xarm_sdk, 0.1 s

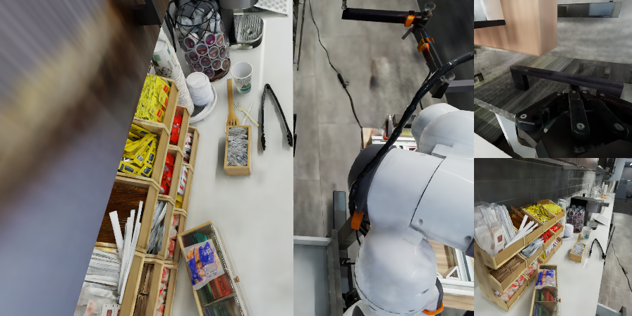R 169 305 -106, 17 -46 -87, 3 89 -46, 0. Camera 393 352 932, 17 -44 -88, -98 -14 -12
arm.set_servo_cartesian([169.2, 304.6, -105.6, -152.1, 9.2, -176.9])
arm.set_gripper_position(0)

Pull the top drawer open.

arm.set_servo_cartesian([146.3, 297.8, -102.5, -152.1, 6.6, -176.9])
